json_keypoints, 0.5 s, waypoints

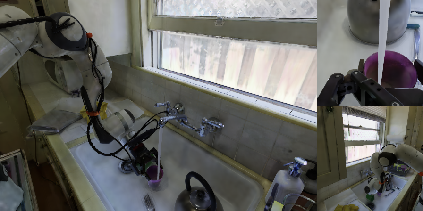R 498 -133 -75, 11 -85 -51, -99 -11 -3, 78. Camera 163 -532 547, 58 67 -47, 76 -65 1
{"arm": {"points": [485.6, -30.3, -13.6, 546.9, -127.3, -73.8, 450.0, -138.0, -76.2]}}

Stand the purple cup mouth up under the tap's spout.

{"arm": {"points": [499.6, -38.8, -35.7, 548.3, -139.0, -88.7, 492.1, -150.1, -88.4]}}
